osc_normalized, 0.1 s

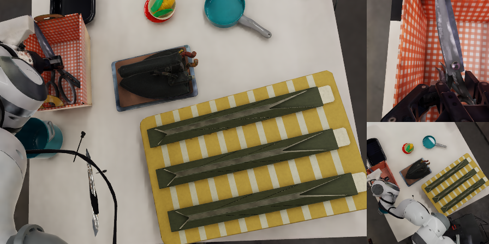R 721 306 62, 32 10 -94, 20 -98 -3, 34. Camera 441 -209 784, 16 18 -97, 3 -98 -18

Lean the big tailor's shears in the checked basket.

[0.003, 0.001, 0.008, 0.006, -0.003, -0.003, 1.00]
